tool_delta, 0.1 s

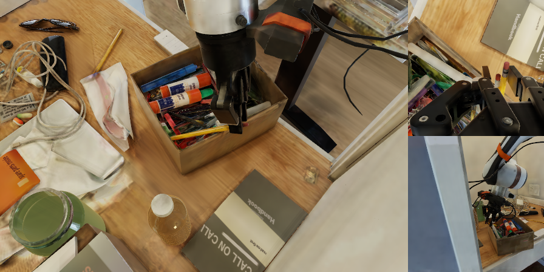R 56 437 246, 18 92 -34, -32 -27 -91, 28. Camera 572, 0 89 45, 100 0 0

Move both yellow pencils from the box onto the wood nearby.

R498503503499500499472
